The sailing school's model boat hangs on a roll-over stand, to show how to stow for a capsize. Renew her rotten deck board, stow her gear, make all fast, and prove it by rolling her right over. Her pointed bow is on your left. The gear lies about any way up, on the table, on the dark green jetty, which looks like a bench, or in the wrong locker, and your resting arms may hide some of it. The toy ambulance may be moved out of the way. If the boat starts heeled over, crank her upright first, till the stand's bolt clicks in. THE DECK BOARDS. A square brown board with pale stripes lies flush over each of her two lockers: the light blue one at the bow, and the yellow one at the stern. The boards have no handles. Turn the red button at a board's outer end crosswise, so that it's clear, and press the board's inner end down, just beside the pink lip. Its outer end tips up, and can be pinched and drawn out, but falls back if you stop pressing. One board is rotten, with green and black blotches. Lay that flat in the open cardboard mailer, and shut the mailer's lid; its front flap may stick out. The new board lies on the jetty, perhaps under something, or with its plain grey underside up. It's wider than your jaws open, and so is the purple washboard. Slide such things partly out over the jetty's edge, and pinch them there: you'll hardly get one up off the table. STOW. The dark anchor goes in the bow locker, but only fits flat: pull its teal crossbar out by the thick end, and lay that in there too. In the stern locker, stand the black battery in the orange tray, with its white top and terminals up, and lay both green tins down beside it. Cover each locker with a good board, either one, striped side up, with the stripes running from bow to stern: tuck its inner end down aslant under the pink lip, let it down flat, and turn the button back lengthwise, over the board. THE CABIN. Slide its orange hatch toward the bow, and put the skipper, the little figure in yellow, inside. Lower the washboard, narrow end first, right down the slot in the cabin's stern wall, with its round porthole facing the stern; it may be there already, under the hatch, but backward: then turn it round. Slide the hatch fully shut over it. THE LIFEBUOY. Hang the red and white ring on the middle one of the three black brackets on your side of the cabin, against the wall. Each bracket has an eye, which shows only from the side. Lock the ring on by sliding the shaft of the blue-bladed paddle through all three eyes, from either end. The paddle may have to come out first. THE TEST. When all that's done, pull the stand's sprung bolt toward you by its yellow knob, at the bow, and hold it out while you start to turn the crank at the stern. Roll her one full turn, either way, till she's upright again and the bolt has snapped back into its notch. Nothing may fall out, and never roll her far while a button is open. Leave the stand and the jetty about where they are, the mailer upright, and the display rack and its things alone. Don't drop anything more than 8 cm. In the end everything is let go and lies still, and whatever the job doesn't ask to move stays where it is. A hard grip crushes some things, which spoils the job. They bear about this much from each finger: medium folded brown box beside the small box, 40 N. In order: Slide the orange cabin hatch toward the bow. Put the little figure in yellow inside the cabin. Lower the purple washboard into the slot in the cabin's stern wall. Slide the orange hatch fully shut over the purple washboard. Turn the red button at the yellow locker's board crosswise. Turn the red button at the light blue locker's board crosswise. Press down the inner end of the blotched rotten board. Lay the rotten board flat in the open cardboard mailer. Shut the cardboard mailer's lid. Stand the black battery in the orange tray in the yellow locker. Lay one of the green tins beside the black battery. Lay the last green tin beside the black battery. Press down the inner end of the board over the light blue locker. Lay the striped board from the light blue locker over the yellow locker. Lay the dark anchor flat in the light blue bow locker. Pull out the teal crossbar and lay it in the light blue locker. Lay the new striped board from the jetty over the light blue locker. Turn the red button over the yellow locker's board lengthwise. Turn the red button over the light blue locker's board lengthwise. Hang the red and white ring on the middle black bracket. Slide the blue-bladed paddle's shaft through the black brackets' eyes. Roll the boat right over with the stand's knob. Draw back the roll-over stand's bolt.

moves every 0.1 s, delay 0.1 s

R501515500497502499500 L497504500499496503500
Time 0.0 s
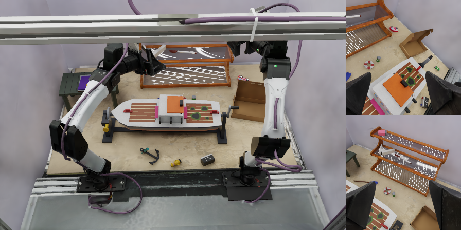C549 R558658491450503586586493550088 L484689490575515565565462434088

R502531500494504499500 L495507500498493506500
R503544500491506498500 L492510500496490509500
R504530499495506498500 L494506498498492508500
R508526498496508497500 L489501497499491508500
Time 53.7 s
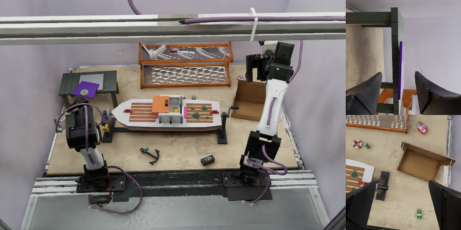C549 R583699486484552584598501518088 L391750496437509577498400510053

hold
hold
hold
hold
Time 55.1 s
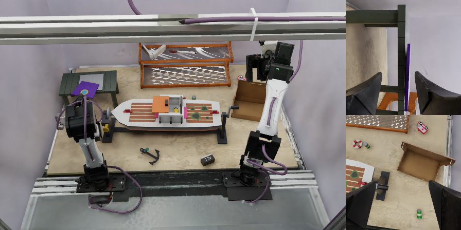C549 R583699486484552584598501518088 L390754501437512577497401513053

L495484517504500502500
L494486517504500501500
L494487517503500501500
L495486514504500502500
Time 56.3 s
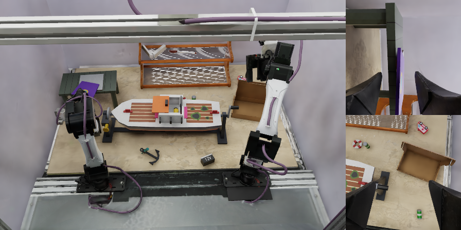C549 R583699486484552584598501518088 L388751507437508578498400509053

hold
hold
L499498499499500500460
L499496499499500500460
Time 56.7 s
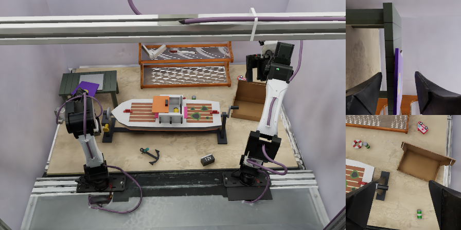C549 R583699486484552584598501518088 L388750508437508578498400509048

L500496500500500500460
L500495500500501501485
L500497500500501501492
hold
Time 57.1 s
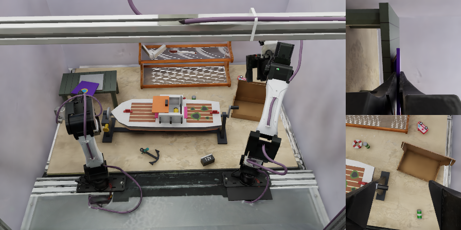C549 R583699486484552584598501518088 L388749508437507578499400508005

hold
hold
hold
hold
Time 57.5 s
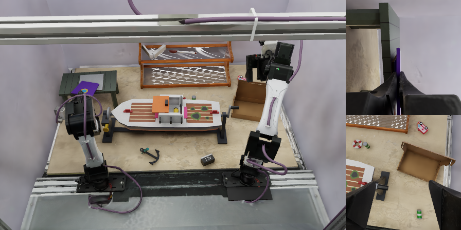C549 R583699486484552584598501518088 L388749508437507578499400509005

hold
hold
hold
hold
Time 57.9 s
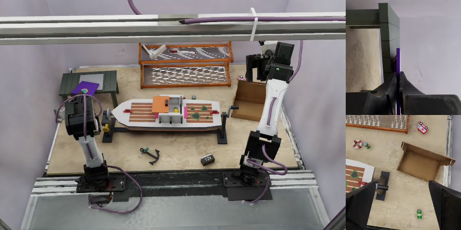C549 R583699486484552584598501518088 L388749508438507578499400509005

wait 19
L501493500
L501484500
L501476500
L500469501
R486503494503496501500 L502467501499502504496
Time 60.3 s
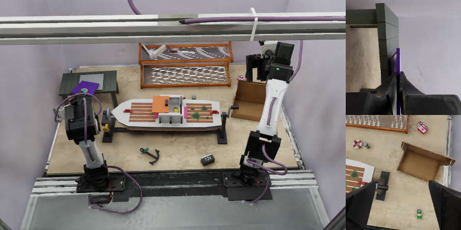C549 R584699486484552584598501518088 L389746506438509578499401511005

R472506489506493502500 L505467500496506507496
R462508485508490503500 L507472498494508510496
R455504483511488504500 L511473497492509512496
R457500486512489505500 L515474497491510514496
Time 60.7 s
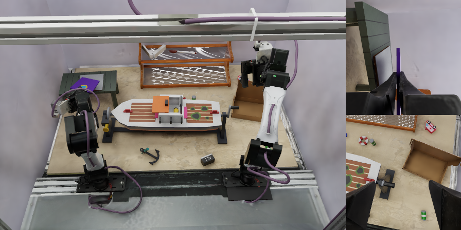C549 R576703482478549584597501525088 L390739504441508581504401513005

R460503490511490505500 L518475497490510514496
R460505491510490505500 L522474496490511515496
R460506492510491505500 L525473495490511515496
R463505492510492505500 L528476496490511514496
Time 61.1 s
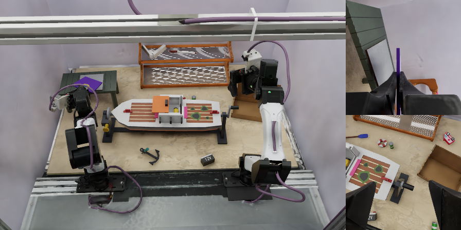C549 R562705476464540584592502539088 L395732501448509585517404521005

R463503492511493506500 L534477496490512514496
R464501492512494506500 L537478495490512514496
R465501492512495506500 L537479495490511514496
R478498499509499505500 L539478493490510515496
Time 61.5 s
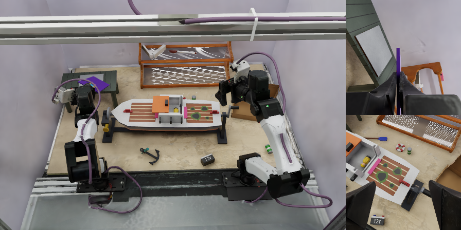C549 R548708470449530581585501553088 L405727499458511590531409526005

R493495505506504504500 L539478492490509515496
R503492510504507503500 L536479492490507515496
R504494508503506502500 L534480491491506514496
R502497506502504502500 L534481491491505514496
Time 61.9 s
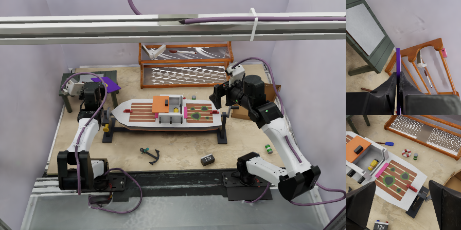C549 R544708469447525581584500554088 L419722496470515594546416528005

R501498505501503502500 L535482490491505514496
R500499503 L536481490492505515496
L535481491492504515496
L535483492492503515496
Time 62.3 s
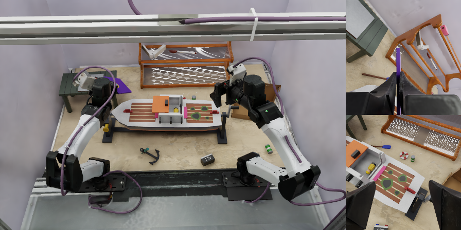C549 R545707470450523583586501551088 L433718493479520596559424528005

R499502500 L522488496493500512496
R499502500 L521491496493500512496
L523491496493500512496
L535488495493503513496
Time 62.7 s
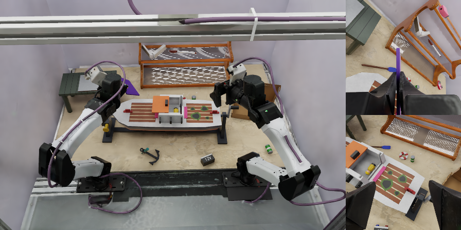C549 R545707471450523584586501551088 L444715490484525595569433529005

L528488497495502510496
L526491497495501511496
L526492497495501512496
L537489496494504513496
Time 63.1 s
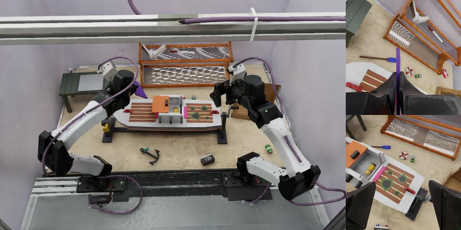C549 R545707471450523584586501551088 L455713488489531595577442528005

L528490498496502510496
L527492498495501511496
L528494498495501512496
L537492498495504513496
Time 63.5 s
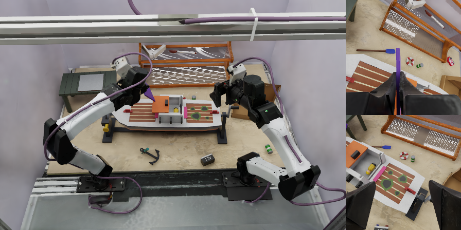C549 R545707471450523583586501551088 L466712487493536593584452524005

L543495498494505513496
L541498497493505514496
L538497498494505514496
L538500499493506514496
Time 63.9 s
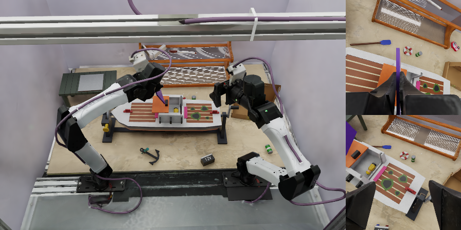C549 R545707471450523583586501551088 L481711486498543590591464519005

L538503499493507516496
L533503499493506514496
L534506499493508515496
L530509498492508515496
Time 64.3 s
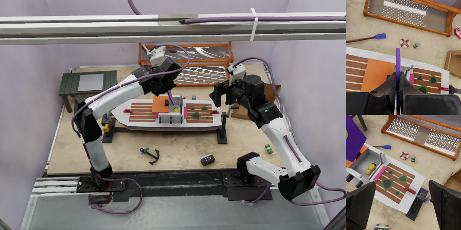C549 R545707471450523583586501551088 L492711486500548588595474514005

L528508499493509514496
L522508498495507512496
L517509498495507511496
L515507498496506510496
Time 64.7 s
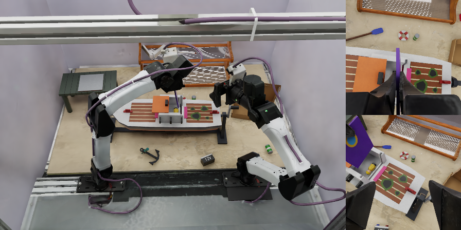C549 R545707471450523583586501551088 L500713487501555584598485509005

L516505500497506509496
L515506501497505508496
L514508500497505508496
L513507500498505508496
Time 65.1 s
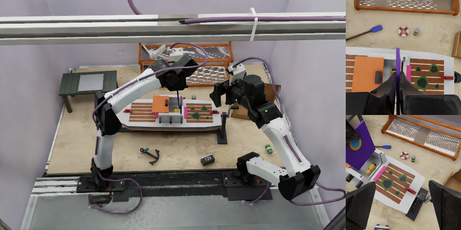C549 R545707471450523583586501551088 L504715487502559581600492504005

L513506500498505507496
L512505500499504507496
L511503499500503505496
L508503499500502504496
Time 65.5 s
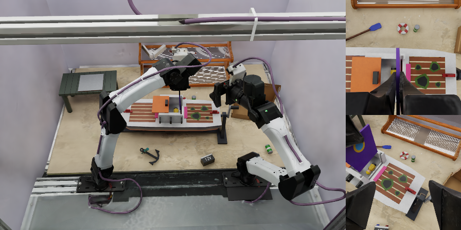C549 R545707471450523583586501551088 L506716487502562579600496501005

L506502499501502504496
L506500500501501503496
L506500500502501502496
L507500500
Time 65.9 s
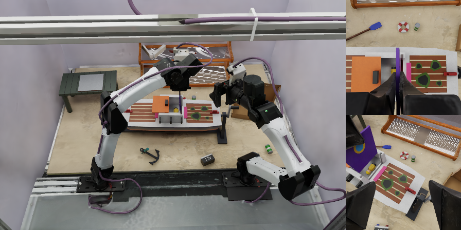C549 R545707471450523583586501551088 L507716487502562578600498499005

L505502500
L504501501
L501500503
L499497504
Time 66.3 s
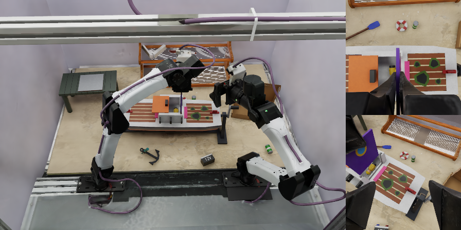C549 R545707471450523583586501551088 L508718486502563578600499497005

L498495503
L498495503
L499496502
L500496501
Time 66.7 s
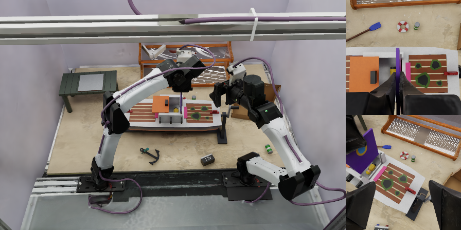C549 R545707471450523583586501551088 L508717487501562578600501498005

L500497501
L500497501
L500498500
hold
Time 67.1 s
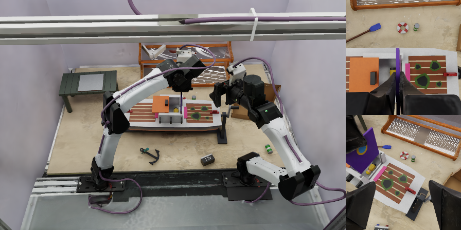C549 R545707471450523583586501551088 L508717487501561579600500498005

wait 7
L499504501
L500510503501500500496
L500511502
L499512501
L497507501
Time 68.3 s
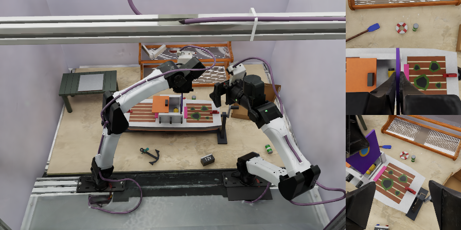C549 R545707471450523583586501551088 L509719487502561579600499498005

L494506501
L497507500
L500509500
L499510500
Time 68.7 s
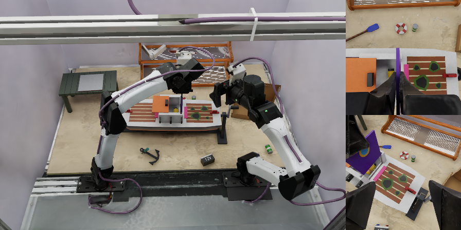C549 R545707471450523583586501551088 L509719487503560580600498498005

L497511501
L497513500
L497515500
L498517500
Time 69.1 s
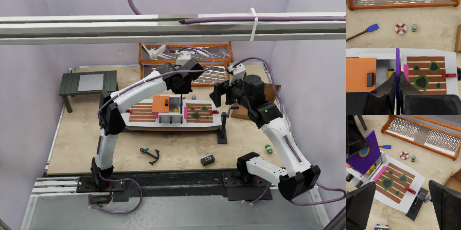C549 R545707471450523583586501551088 L509719487503560580600497498005

L499520499499500503496
L500523499499500504496
L500525499498500504496
L501525499498500505496
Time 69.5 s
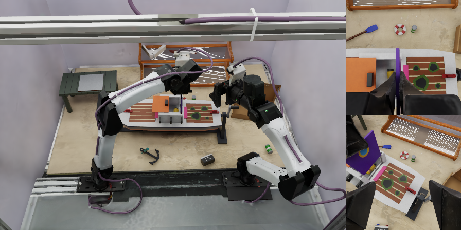C549 R545707471450523583586501551088 L508720487504558581600496498005

L501525500497500505496
L501525500497500505496
L501525500496500505496
L501524500496500505496
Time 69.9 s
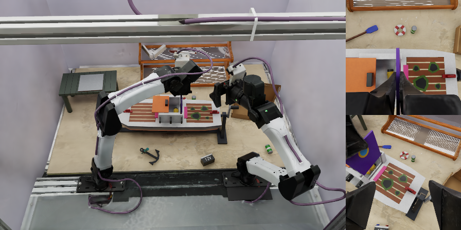C549 R545707471450523583586501551088 L508720486504557582600495498005

L501524500496500505496
L501524500496500505496
L501525500496500505496
L500519500496500505496
L500513500496500505496
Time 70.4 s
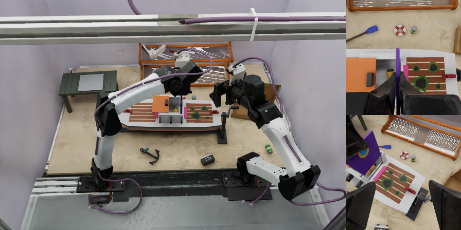C549 R545707471450523583586501551088 L508720486504557582600496498005

L500508500496500505496
L500502500496500505496
L500497500496500504496
L499492500497500503496
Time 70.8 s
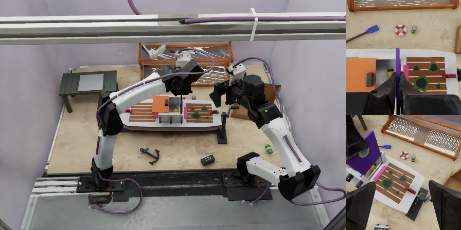C549 R545707471450523583586501551088 L509719487503558582600497498005

L497495499497500503496
L496500498497500503496
L496506498496500504496
L498508499496500504496
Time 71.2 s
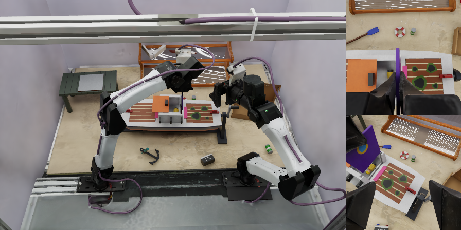C549 R545707471450523583586501551088 L509716487503558582600497498005

L499508499497500503496
L500507499497501502496
L499506499498501502496
L499505499
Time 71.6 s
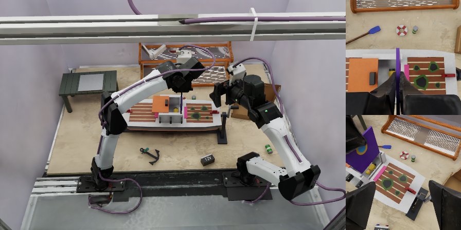C549 R545707471450523583586501551088 L508716487502559581600499498005

L500504499
L501504499
L501503499
L501503500
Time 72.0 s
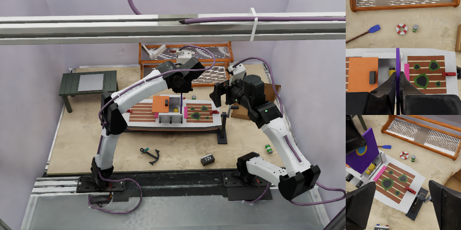C549 R545707471450523583586501551088 L508717486502560580600499498005

hold
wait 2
L500504503
L500508506499500500496
L502509505
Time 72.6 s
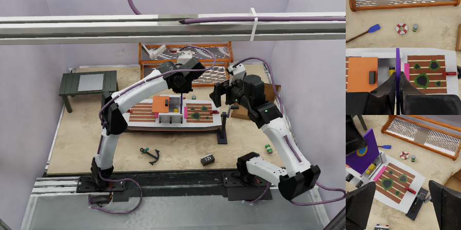C549 R545707471450523583586501551088 L509718486502560580600500497005

L504508505
L503505504
L501505503
L499505502
